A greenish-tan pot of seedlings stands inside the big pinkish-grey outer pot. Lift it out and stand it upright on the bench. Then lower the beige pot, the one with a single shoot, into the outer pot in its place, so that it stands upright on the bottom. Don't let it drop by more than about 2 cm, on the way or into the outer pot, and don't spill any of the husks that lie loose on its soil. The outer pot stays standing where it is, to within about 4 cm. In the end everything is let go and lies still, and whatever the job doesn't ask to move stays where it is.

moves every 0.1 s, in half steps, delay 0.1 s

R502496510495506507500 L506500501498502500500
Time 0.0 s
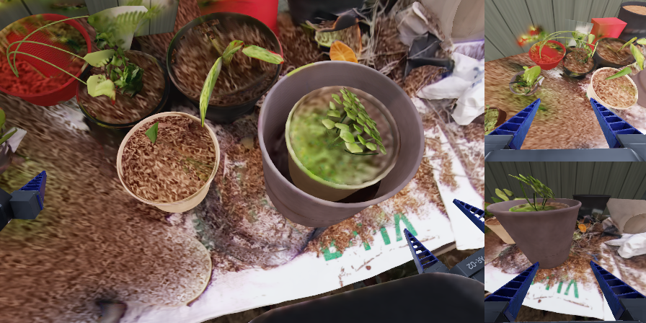C566 R582663298454525585588499548104e625605184 L418638306504559581600496498104e413639205

R505492523488514512500 L510500503496504499500
R505482545478524525500 L521498509492506497500
R507474562470532536500 L531498511488508496500
R504470569468534540500 L534496513488512496500e476462527
R503468571465534541500 L536496514488512496500e474458524
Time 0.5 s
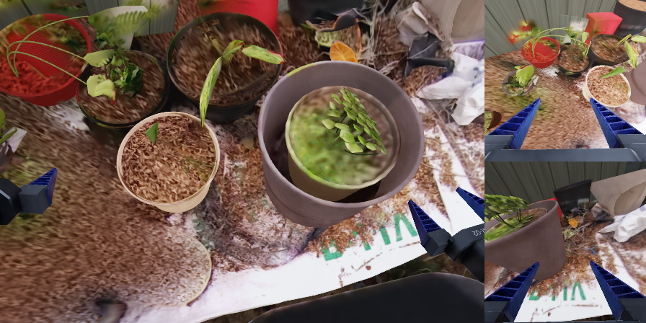C566 R585661308467535588593528524104e630605191 L423637308510563577599493492104e411635210

R503466571465532541500 L534496513486510496500
R504464569465532541500 L538496514486512496500
R504464567467530544500 L540496516488512496500
R504462569469528546500 L542496514488512496500e485458532
R502462569469526548492 L546496515487512494492e485452532
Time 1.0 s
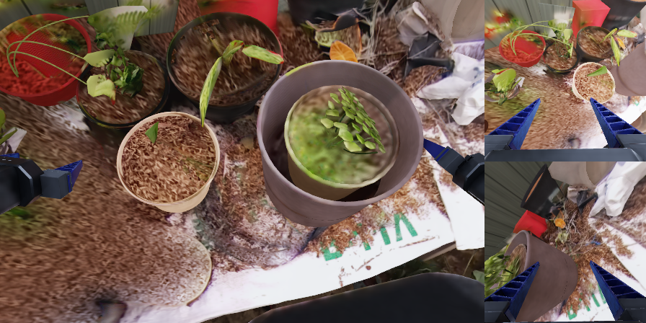C566 R587655325475554581573565479103e640602213 L433636312521571567598488483104e407627219

R506464566467526548492 L544496517486512496492
R509466562467526548488 L550496520488512496488
R507466562468526550491 L552494518489514494492
R504466555468522552487 L560494519487516494487e507462548
R502468551468520554490 L563492522487514494491e509456550
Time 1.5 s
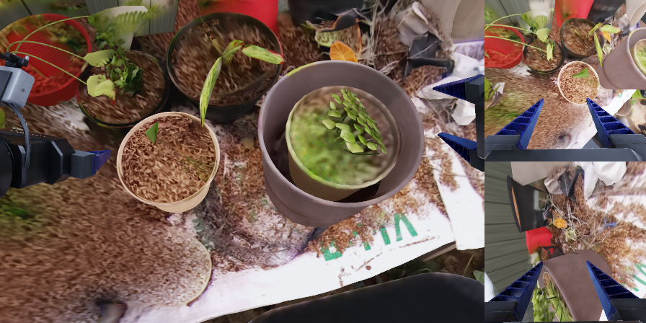C566 R586647340463564567528577442086e642590234 L447635316532577555594480473087e408618231

R500468542468518554484 L569492525486514496484
R495466534467516556488 L581492526487518494488
R482462511469508556479 L598490531487520494479
R471462492470500554484 L612488537487522494484e557462579
R460468470474486541475 L626490539491522495475e565458577
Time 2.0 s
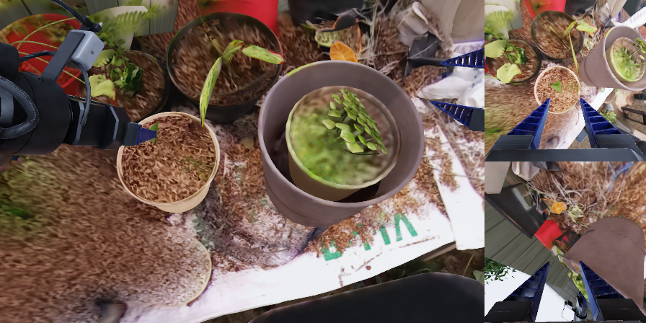C566 R582638346438558553484557419058e640592245 L469633323544581540588471461059e417610248

R456470455480474527482 L625492541492520497482
R452478442487460504484 L628496539496518499484
R453486438492448485492 L623498541500514502492
R456490441499446469500 L610502535504512503500
R462496446502446460500 L595504530503510505500
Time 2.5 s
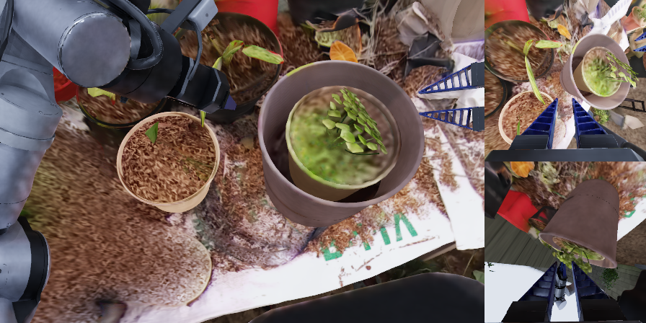C566 R570633331422560519510541410031e637593255 L501632333551581529580468448031e437603265

R466498446505448454500 L577506526505508505500
R467498453507450455500 L571506523507506505500
R466502454507452453500 L561508521505504505500
R468502457509452453500 L560506517506504503500
R476500468509464465500 L540506514506502503500
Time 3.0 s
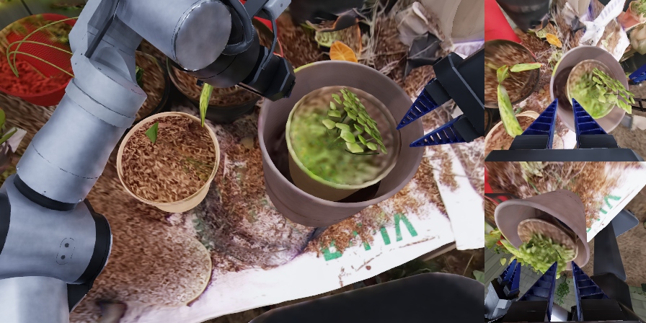C566 R563634317454588492564527428031e628590271 L521633339550581530577474442031e453599271

R483500479508476477500 L525504508
R491500491504490488500e488480510 L510502503
R494498497e498482500 L504500503
hold
hold
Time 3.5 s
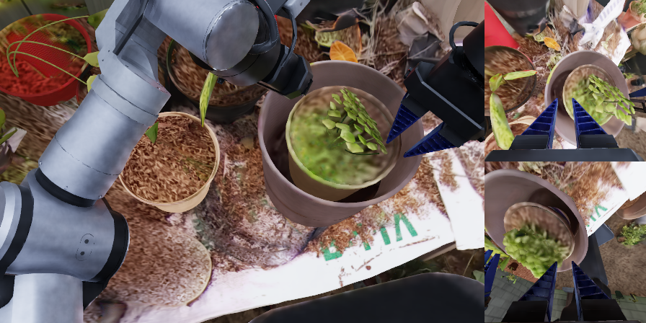C566 R560634314468594490577519439031e622588277 L526634341549581531577476441031e457598271

hold
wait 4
R500504500 L502508498
R502506500 L502514498
R504512501 L509530497502500502500
R504516501498498500500 L514542498502498500500
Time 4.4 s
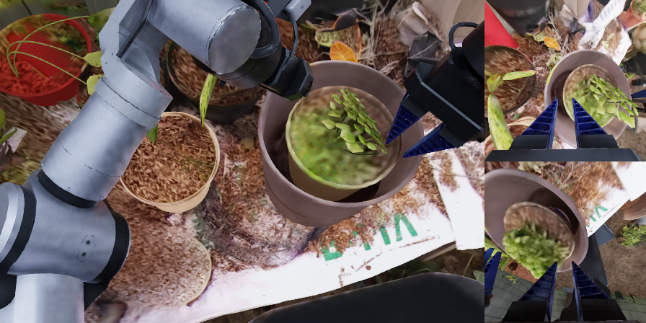C566 R560635314468594490577520440031e623587277 L526637341548581532578477441031e457600271

R504518503e505486495 L515546494500500500493
R504520503e505484493 L507544495498500500493
R506516503 L505532495498500500493
R504516503 L503522496
R504514501500500500500 L505516497
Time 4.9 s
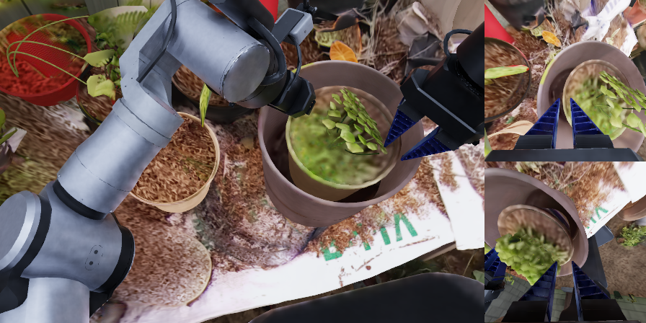C566 R561639314468594489578520440031e623586276 L528646340548582532578477442022e457605271

R502510500 L505516497
R502506500 L503510496500500500479
R502504500 L498506498500500500479e492496499
R502504500 L499508496498500502490e494494501
L499508496498500502489
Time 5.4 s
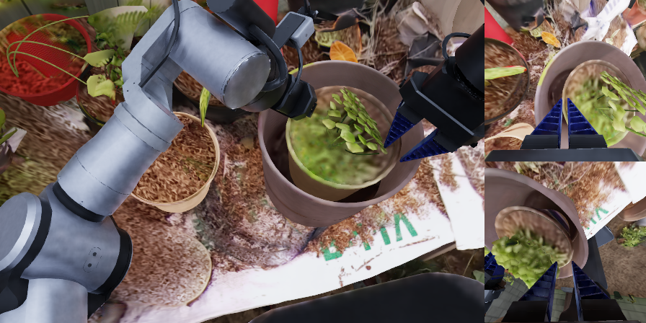C566 R561640315468594489578520440031e624586276 L529647341549581533578477441012e457606271

L499508496498500502489
L496504497
L494500499
Re503486496 L490498500
Re503484494 L487496504
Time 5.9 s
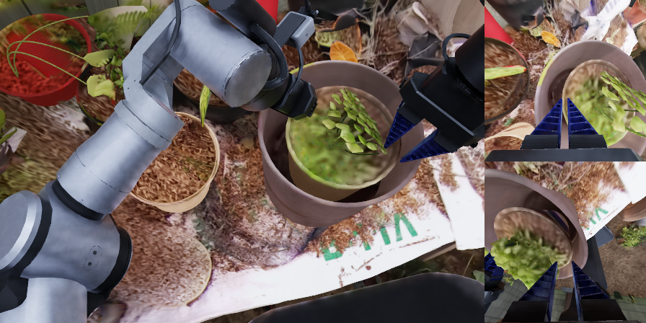C566 R561641315468594489578519440031e624586275 L529647340549581532578477441012e457605271

L483496508
L482496511
L484498510
L487502508
L491502505
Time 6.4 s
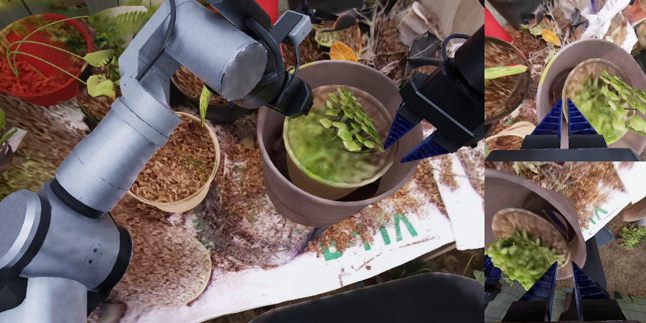C566 R561641315468594489578519440031e624585275 L528647341549582531577476441012e457604271

L495504503
L495502503
L493502503
L493502503
L493502503
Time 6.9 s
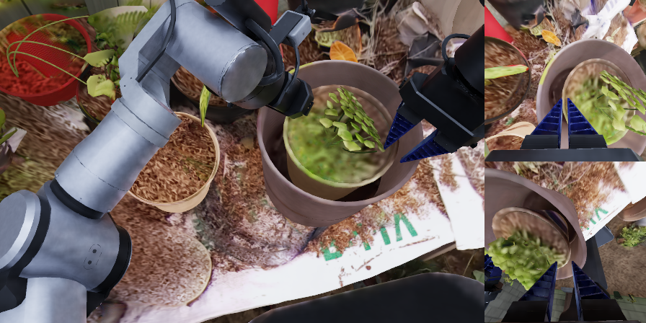C566 R561641315468594489578519440031e624585275 L528647341549582531577477441012e457605271

L493502503
L493502503
L493502503
L495502503
L495502503
L495502503
L495502503
L495502503
L496502501
R502510500500500500494 L496502501
R502518498500500498495 L495502503
R503528496498500498492 L495502503
R500530498498500500494 L496502501
R498526500498500500494 L496502501
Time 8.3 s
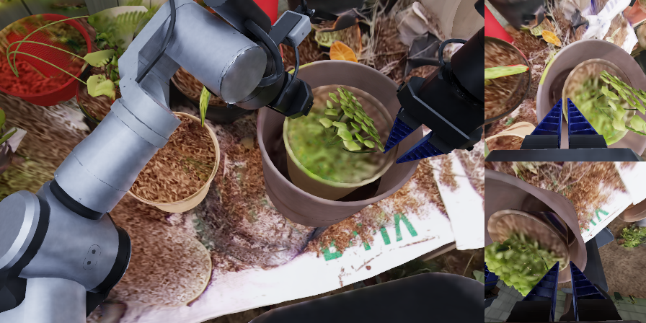C566 R561645315468594489578519440021e624585275 L528647341549581532577477441012e457605271

R496522499 L496502501
R496514499500498500480 L496502501
R498512500500498500481 L495502503
R496508501500500500492
R496504501 L503502496
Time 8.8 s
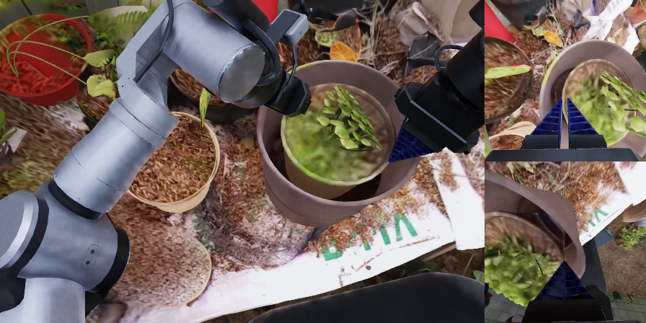C566 R562646314469594488578518440000e624586275 L527647342548581532578477442012e456605271

R496504501 L503502496
R496504501 L503502496
R496502501 L505502493
R496500501 L507502491
R496492501 L505494491
R496484501 L505486491
R498476500 L505476493
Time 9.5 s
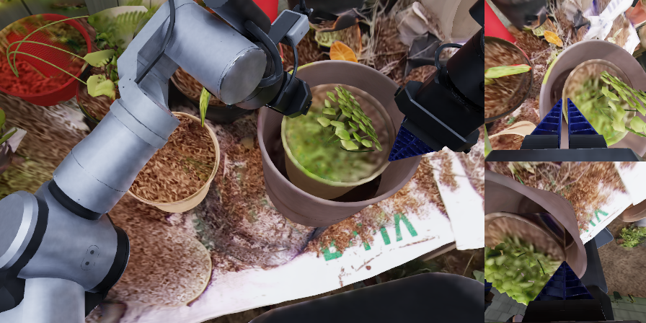C566 R562645315469594489578518440000e624586275 L527647341547582533578478442012e456605271

R498472500 L505466497
R498474500 L508460501
R498476500 L509456505505500495490
R500486500 L509462507505500495490
R500496500 L509468507505500495490e494482501
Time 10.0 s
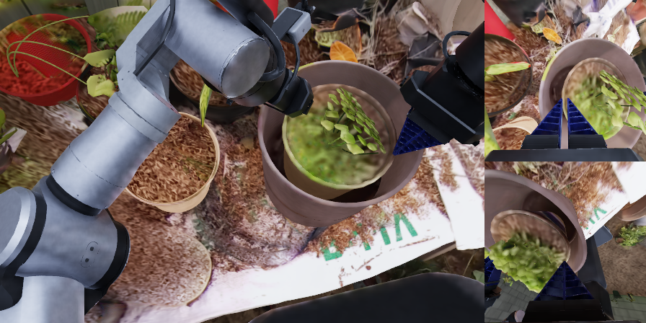C566 R561639315469594488578518440000e623584276 L526644339546583530579477442011e457602271

R500500500 L507474507505500495490e494484501
L507476509505500497491
Re501492496 L507476509505500497490
Re501492496 L507478507505500497490
L507482505
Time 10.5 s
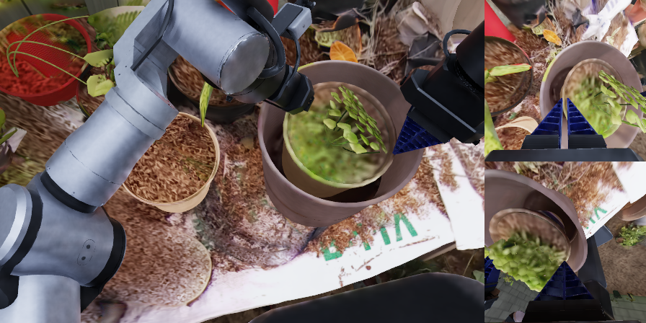C566 R561639315469594488578518440000e623583276 L527643340547583531578477442011e456601271

L505486505
L502492502
hold
hold
hold
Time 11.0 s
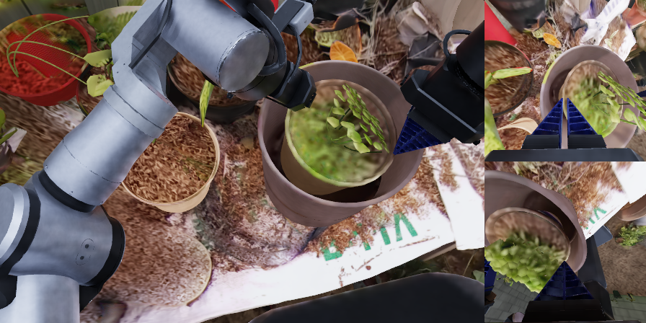C566 R562639315469594488578518440000e623583276 L527641340548582532578477442010e456600271

hold
R500500500500500500514 L502506500
R500500500500500500514 L502512500
R500500500500500500524 L500522500
R500502500500500500516 L498530498
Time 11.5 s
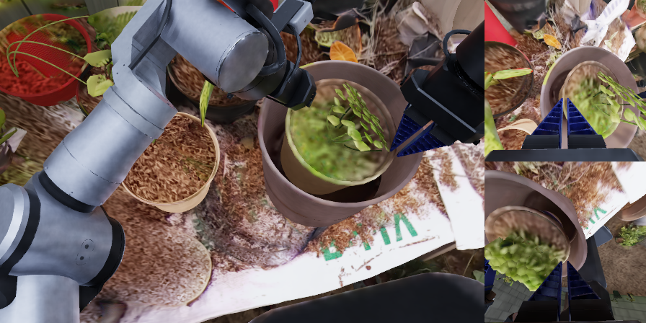C566 R561639315469594488578518440016e623583276 L527641341548581533578477442010e456600271

R500504498500500500508 L499534494
R502504498 L502538488
R502506498 L506538485
R500506498 L509536483496504501491
R500504498e503490494 L509530481496506501514
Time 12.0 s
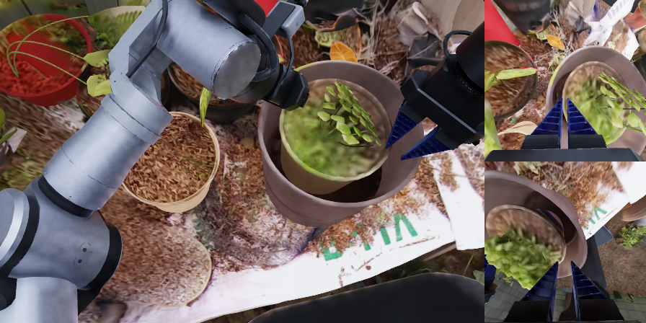C566 R561639315469594489578519440027e623583275 L526645343548580535579477443011e455603271

Re503488494 L507526483495506503507
L504522484493504503500
L502522486493502503500
L502522486495502503500
L502522484495502503500
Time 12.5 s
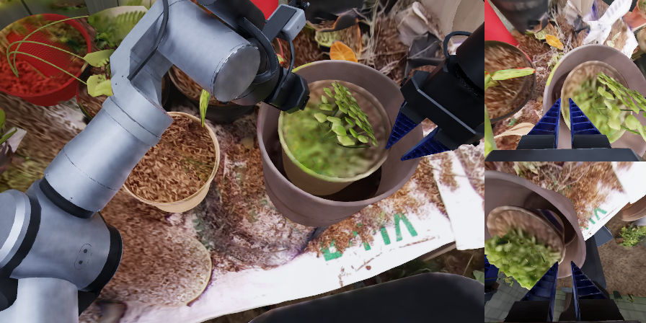C566 R562640315469594489578518440027e623582275 L526645343549580535578477442019e455604271

L502522486495502503500
L500522488495502503500
L500518488495502503500
L500518490
L500518490
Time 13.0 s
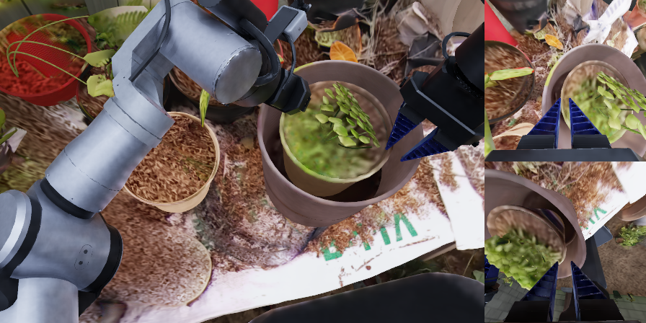C566 R562640314469594488578518440027e623582275 L527645343549580534578478442018e455604271

L500518488
L502516488
L502516488
L502518488
L500518488
L500516488
L500516488
R499508504 L501514492
R497514508 L501510494
R495528509500500500495 L501506496
R493536509500500500495 L500502498
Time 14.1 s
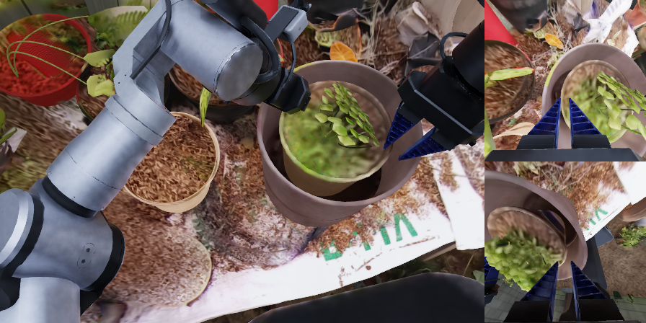C566 R561641316469594489578519440026e623582275 L527646343548581534578478442018e456603271

R495532503498500500494
R498524502 L500504498
R500518502 L498504498
R498516502 L499504496
R498512502 L500504498
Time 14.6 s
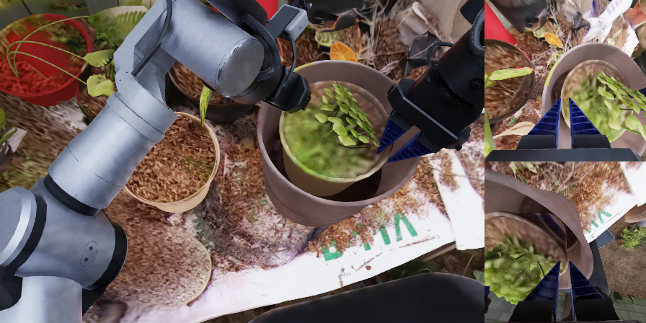C566 R560648317469594489578519440020e622585277 L527646343548581533578477441018e456603271

R500506500 L498504498
L498504498
hold
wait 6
R500500500500500500480
R500500500500500500480
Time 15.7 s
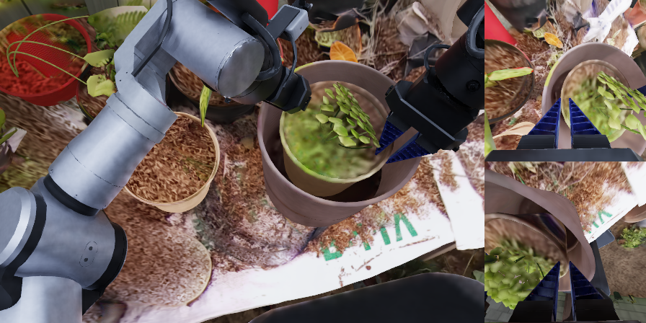C566 R560648317469594488578518440016e622585277 L527646343548581533578478441018e456603271

R498502502502500502489
R498500502502500500488
R498500502500500500488
R500496500
R502492498
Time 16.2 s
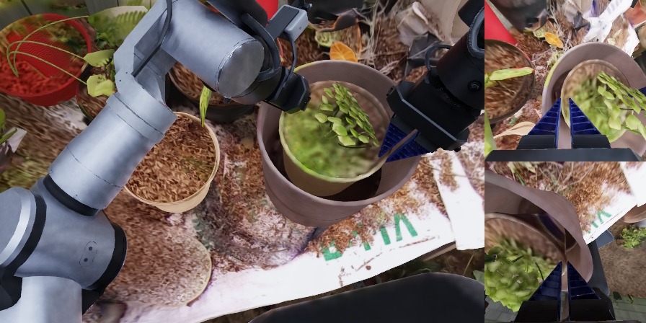C566 R560648316469594488578518440012e622585276 L526646343548581533578478441018e456603271

R507490495 L503502496
R511490492 L503502496
R512490490 L503500496
R509490491 L503500496
R507494493 L502502498
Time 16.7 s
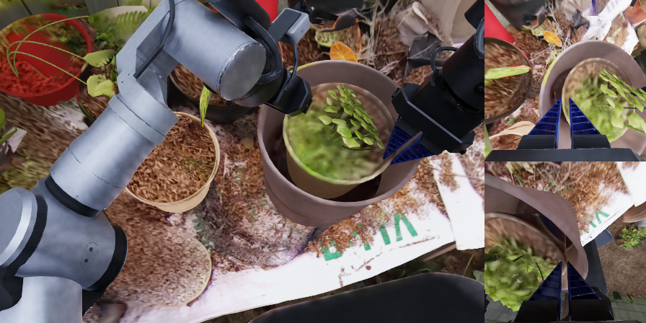C566 R562648315469594488578518440012e623584275 L528646341548582532578477441018e456603271

R505498497 L500504500
R498500500 L498502502
R495502503 L495502503
R495502503 L495500505
R498502502 L495500503
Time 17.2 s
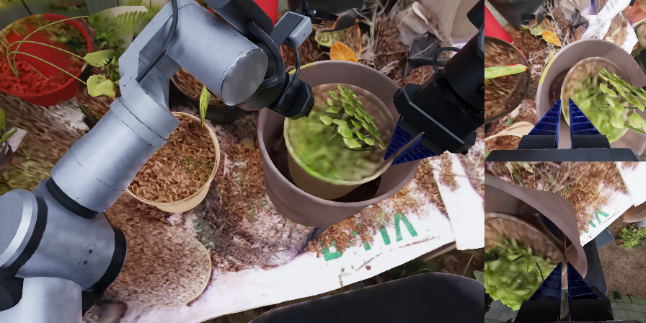C566 R562648315469594488578518440012e624584275 L528647341548582532578477441018e456604271

L497500504
L497500504
L497500504
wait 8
L500500500500500500484
L500500500500500500484
L503500496498500500489
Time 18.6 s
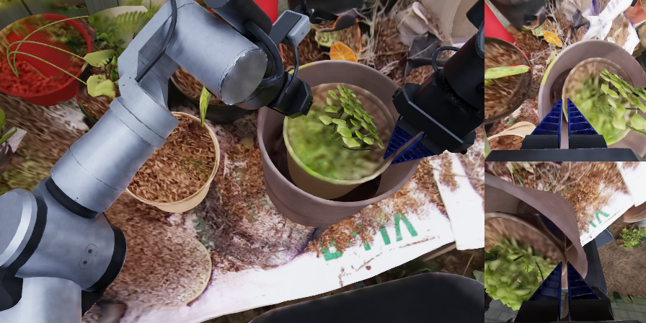C566 R562648315469594488578519441012e624584275 L527647341548582533578478442012e456604271

L503500496498500500489
L502500498500500500489
R498498502 L502498498
R499496504 L502496498
R499488504 L502488498
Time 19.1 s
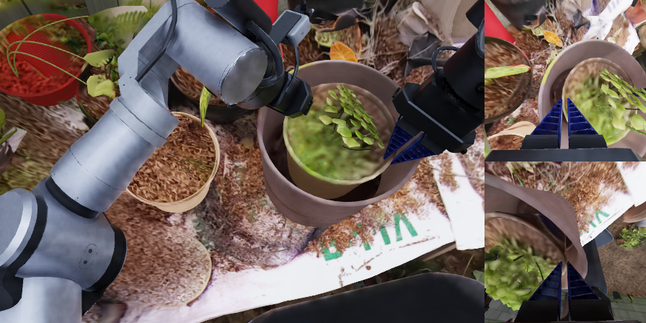C566 R562648315469594488578518441012e623584275 L527647341548582533578477442012e456603271

R500480502 L502480498
R500470502 L504470501
R497460504 L505460505
R497460506 L507456507
R497462506 L505458507
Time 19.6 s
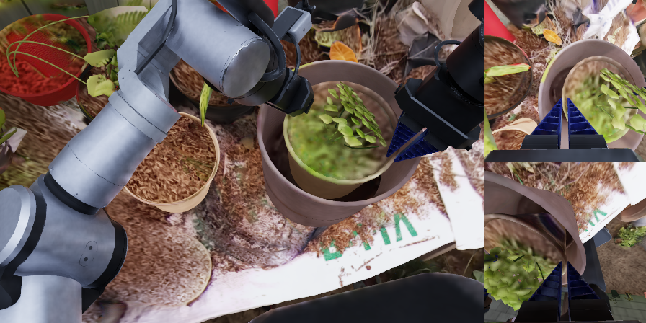C566 R562644315470594487579517441012e623583276 L527644340546583531578478442012e457601271

R497472506 L505468507
R495480505 L505476507
R495486503 L505482507
R495486503 L505482507
R497486504 L505482505
R497486504 L505482505
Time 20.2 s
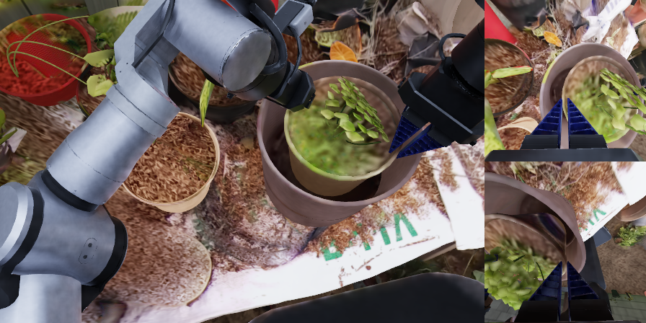C566 R562641315470594487579517441012e622582276 L527642341546583531579478442012e457600271

R498490502 L506488503
R498496500 L506494503
R496498499 L504496501
R496498499 L504496501
L502498500
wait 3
R500490502502498500490 L500490498500498498490
R502480502502494500490 L501480496500496498490
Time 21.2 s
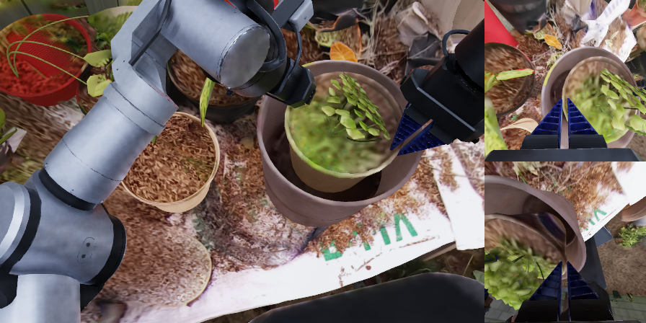C566 R562640316469594488578518441012e622581276 L527639341547582533579477443012e457598271

R501456504500492500490 L497456491500492500490
R499438504500490500490 L492438487498490502490
R490412499502496502490 L490410488500498500490
R484396487500504502490 L490396488500506500490
R466394473502514500490 L480394485500514500490
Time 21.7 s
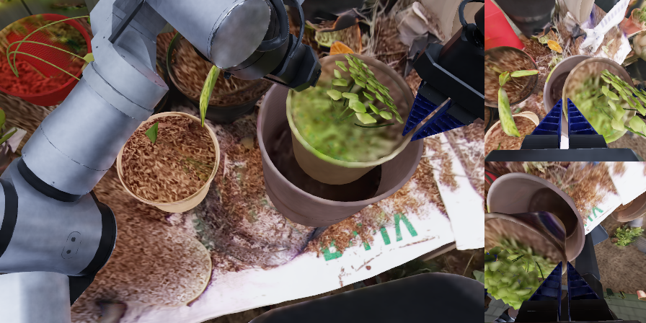C566 R561621314470594486581518444012e618577278 L525621339547582534580477445012e455590271

R450400458502522500490 L471402479500522500490
R429424447504514501490e487456494 L443428459498514500490
R416446443e475460502 L420448441
R407472444502494500490 L401474431500496502490
R409486448502490500490 L400488428500492502490
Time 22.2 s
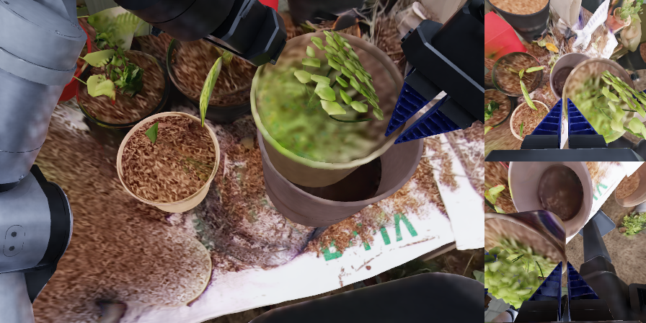C566 R544604301468594490575518436012e613569279 L511603329550581530575477438012e447581267

R406498451500490500490 L397502430500490502490e385508446
R408504454502488500490 L395508432500490500490e387502432
R401514459502490500490 L392518439500492502490
R397520460502494500490 L391524445500494502490
R392530466e424488523 L388534453
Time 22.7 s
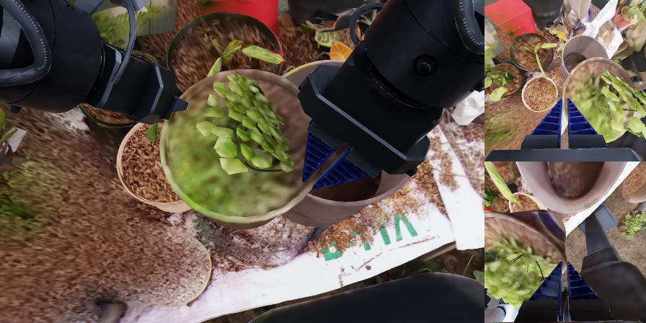C566 R516604286470594487581518444012e596566287 L481604311547581535580478445012e417585250

R389536469e416492522 L387540457e425510406
R388542475 L388548467e436504403
R388548479502504500490 L389554473496500499490
R389554483500508500490 L392560480496504499490
R389556487500508500490 L394560482496504499490
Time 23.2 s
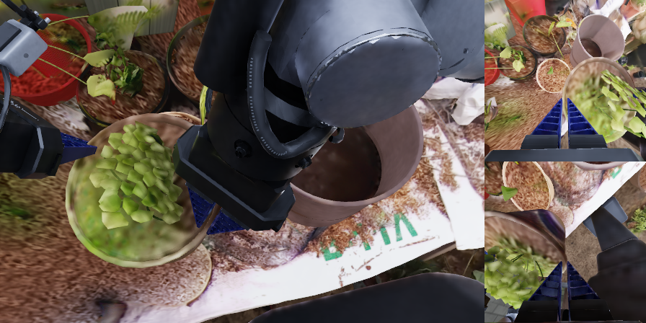C566 R490614277470594487581518444012e576566292 L455614303547581534579478443012e403588231

R395562488502508500490e404538506 L397566485496502499490
R397568488502510500490e407546502 L399572483496502497490
R407580484500508502490 L410586478494502497490
R417590486500506502490 L417596475
R449608486 L446610472e491524452
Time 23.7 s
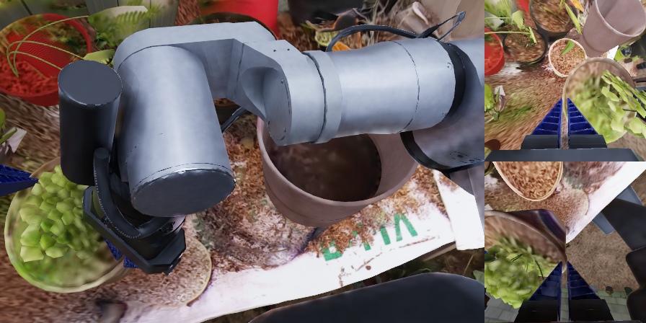C566 R464633271469594489577518439012e553575292 L431632299549581532576478439012e399594218

R474618488502500500490 L468620469496494499490
R498620488502496498490 L491622466496496499490
R506616489e501580508 L499618467
R507596495e505572507 L502596474496498499490
R505578495498500500490 L502580476494498499490
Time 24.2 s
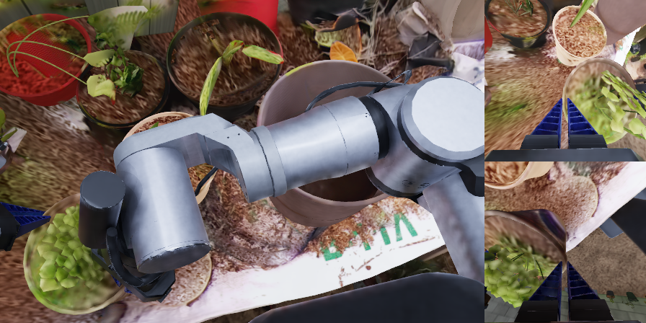C566 R459661267469594489578519440011e547589293 L426660294548581534578478441012e397602208

R502554500 L501554482
R504538503 L500540486e505526495
R501528506 L500528490e505522497
R501524504 L500526490
R501516504502500500514 L496518489496500499514
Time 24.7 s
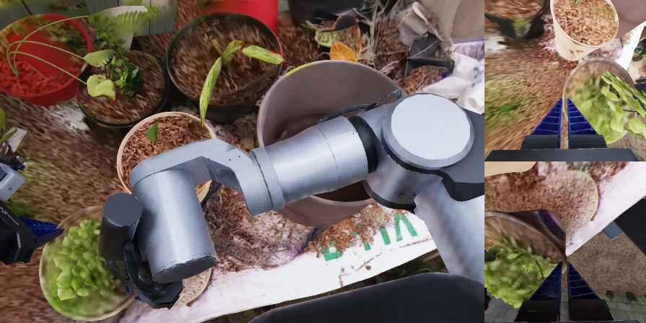C566 R460671266469594488578518440012e547596293 L426671293548581534578479441012e398607206

R504512503 L496516487
R504510503502500500510 L494514487494500501510
R508512503 L494516485494500501500
R509512505 L494518483492500499500
R509514507 L495520481492500499500
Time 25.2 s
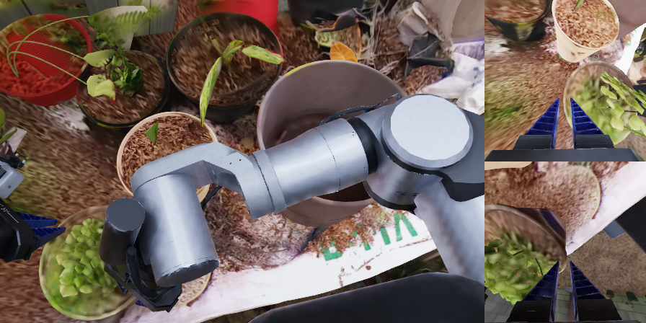C566 R459671265468594488578519440024e548597293 L426670294548581535578479441024e398608207

R509514509 L499518482494500501500
R509514509 L499518482494500501500
R505510505 L497516481492500501500
R504506503 L496512487
R504504503 L497506495
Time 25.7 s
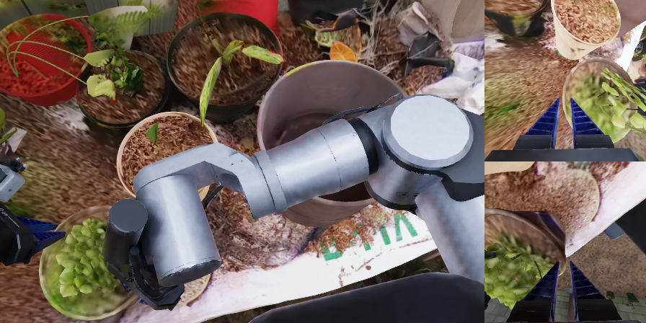C566 R460672266468594489578519440024e548597293 L425672293548581533578477442024e398608207

L499506496
L501504496
L501504496
L500504498
L500504498
L500504498
L500504498
L500504498
L500504498
L500504498
R500490500 L500494498
R500480500 L498484498
R500452500500496500500 L495456503
R502430502502494500500 L496430514500496500500
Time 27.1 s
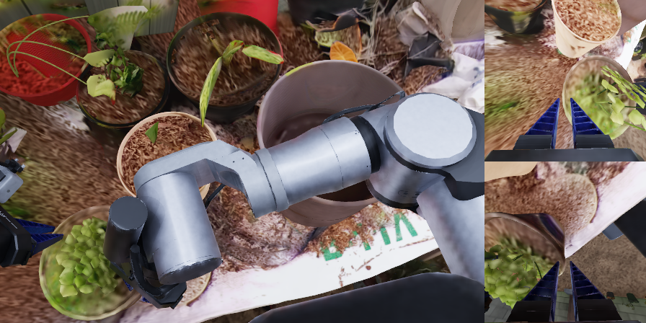C566 R462670266470595489578518441024e549595293 L425670292548582531578476442024e398606207

R511404510504492501508 L484404524498490502508
R523386511506488501508 L477386529496488501508
R532380529510480501512 L472380536491482503512
R542386543512474500508e528456502 L473386534488476502508
R546408574516468500510e530474504 L485408530484468502510
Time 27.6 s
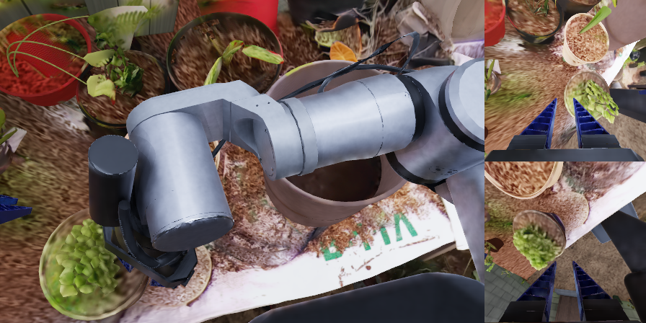C566 R471643273474596491587520455038e554583294 L419643298541586530586473457038e398596216

R545428592518460501506 L500430524480462501507
R542450608520458501507 L518450517476460498508
R538460613522456503505 L526460514474458496505
R531474618523456508507 L539474512475458492506
R524480621523456510505 L547482513475458488500
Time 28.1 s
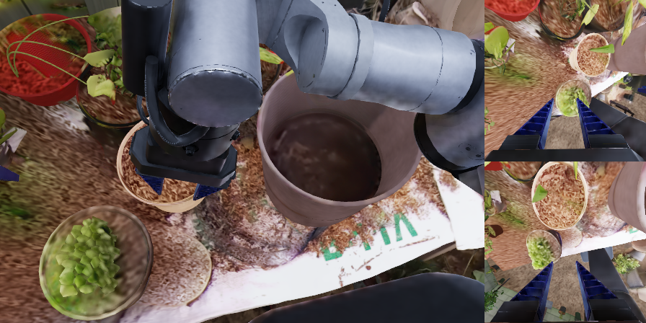C566 R482632298475597499597525496048e560579295 L422632301533591524594467498049e402590228

R519496618519456509506 L557496513476458486505e512480526
R511504615518456513500 L567504514478458485500e509482518
R502528606518456517505 L574526517480458483506
R496544596516456517500 L589542526481460479500
R489568571512462516505 L591568526485466480505
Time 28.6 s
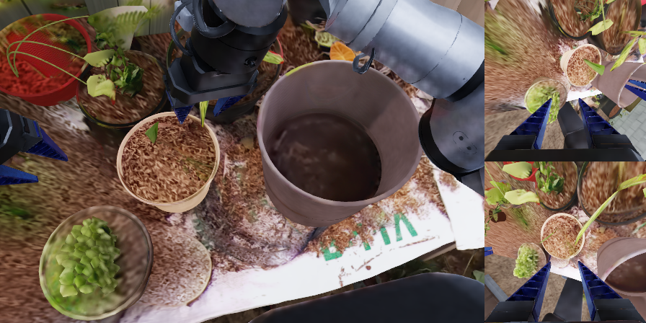C566 R486635329464593504584530544056e563583296 L438635306537591519580458544058e405590234

R484580554510468516500 L588580532489472482500
R488580528504476511500 L569580525492480487500
R488568512503486509500 L554568520495488491500
R489544504501492506500 L530544513497492493500
R490528499499496504500 L521526507
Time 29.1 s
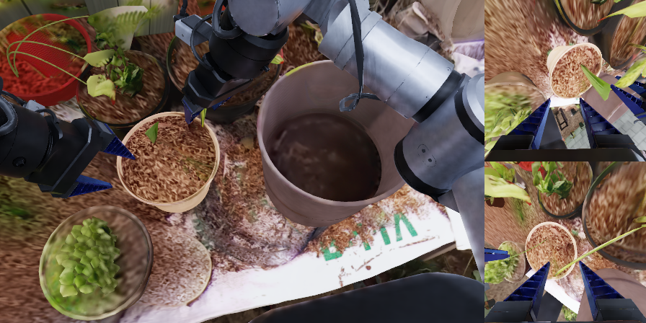C566 R484654339455589501568534565060e560594297 L455654313544587520563454563061e407600239

R490508499 L509510505
R492500497 L508502503
R492496499 L504496503
R492496499 L504496503
R492496499 L502496502
R492496499 L502496502
R494496499 L502496502
